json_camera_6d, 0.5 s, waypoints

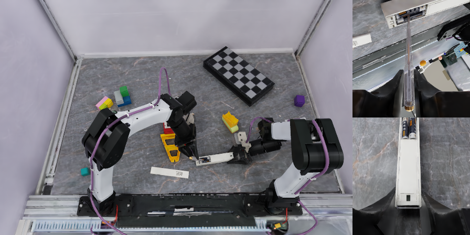R 209 161 980, -89 30 34, -10 -86 49, 29. L 68 140 904, 49 72 49, 87 -34 -37, 13. Camera 955, -3 -49 -87
{"right": {"position": [0.209, 0.161, 0.980], "rotation": [-0.444, -0.402, -0.800, -0.105, -0.864, 0.492], "gripper": 0.029}, "left": {"position": [0.068, 0.140, 0.904], "rotation": [0.098, -0.608, 0.788, 0.866, -0.339, -0.369], "gripper": 0.013}}

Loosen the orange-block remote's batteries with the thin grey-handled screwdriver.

{"right": {"position": [0.210, 0.165, 0.981], "rotation": [-0.464, -0.406, -0.787, -0.113, -0.855, 0.507], "gripper": 0.010}, "left": {"position": [0.067, 0.143, 0.920], "rotation": [0.119, -0.719, 0.685, 0.841, -0.294, -0.455], "gripper": 0.000}}
